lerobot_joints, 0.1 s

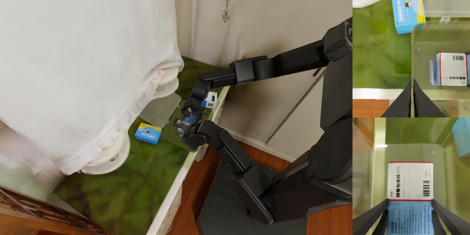R joints -37 21 52 -71 -31 53 50, 415 -36 47, 1 48 -88, 100 0 1, 62. L joints 3 1 -25 102 -6 25 -75, 388 87 82, 51 0 -86, 2 -100 1, 3. Camera 228 458 809, 28 -52 -81, -88 -47 0
{"right_j1.pos": -36.5, "right_j2.pos": 20.9, "right_j3.pos": 52.0, "right_j4.pos": -70.9, "right_j5.pos": -31.2, "right_j6.pos": 52.8, "right_j7.pos": 50.1, "right_grip.pos": 62, "left_j1.pos": 3.1, "left_j2.pos": 1.2, "left_j3.pos": -25.4, "left_j4.pos": 101.5, "left_j5.pos": -6.0, "left_j6.pos": 25.1, "left_j7.pos": -75.2, "left_grip.pos": 3}

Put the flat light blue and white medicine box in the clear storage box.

{"right_j1.pos": -36.5, "right_j2.pos": 20.9, "right_j3.pos": 52.2, "right_j4.pos": -70.7, "right_j5.pos": -31.3, "right_j6.pos": 53.0, "right_j7.pos": 50.3, "right_grip.pos": 57, "left_j1.pos": 3.0, "left_j2.pos": 1.1, "left_j3.pos": -25.3, "left_j4.pos": 100.8, "left_j5.pos": -6.2, "left_j6.pos": 25.1, "left_j7.pos": -75.5, "left_grip.pos": 0}
